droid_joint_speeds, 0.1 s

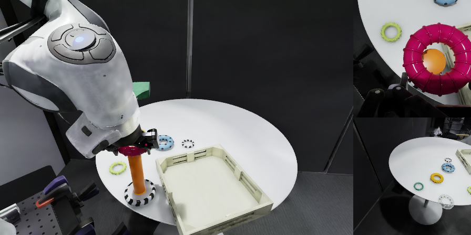R joints -14 -18 -16 -160 39 140 70, 369 -118 208, 31 36 -88, 76 -65 0, 82. Camera 185 -484 536, 60 63 -49, 72 -69 0

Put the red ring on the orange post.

[0.06, 0.16, -0.02, 0.01, 0.18, 0.10, -0.18, 0.25]
